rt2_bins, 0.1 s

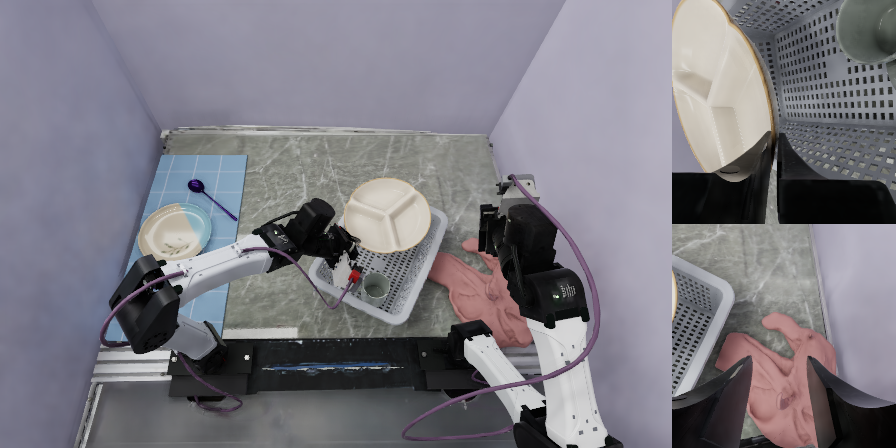R 194 -336 317, 85 -23 -47, -13 -96 25, 45. L 234 -52 181, 11 -81 -57, -49 45 -75, 5. Camera -175 24 970, 50 -3 -86, -2 -100 2

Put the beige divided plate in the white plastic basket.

0 128 128 128 128 128 128 119 129 127 121 130 130 128 255
